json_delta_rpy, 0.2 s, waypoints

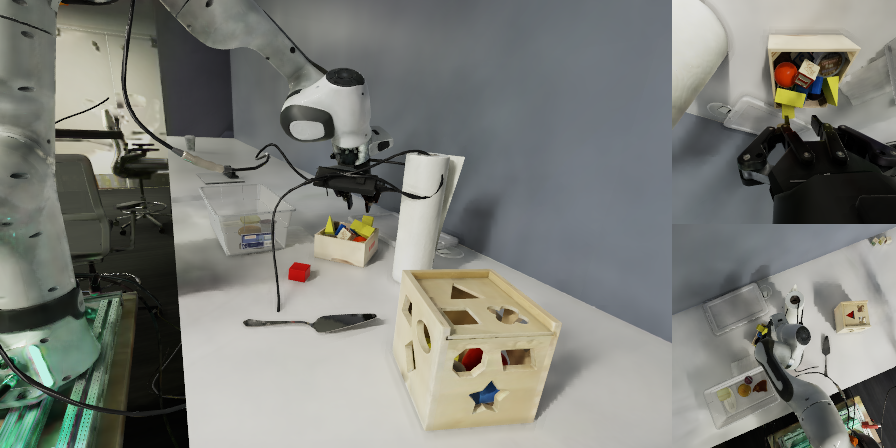R 643 86 127, 38 40 -83, -68 73 3, 44. Camera 210 -636 350, 43 85 -31, 90 -44 5

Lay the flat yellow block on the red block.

{"arm": {"position": {"x": 13.4, "y": -8.9, "z": -10.0}, "rotation": {"roll": -0.5, "pitch": -2.4, "yaw": -0.9}}}
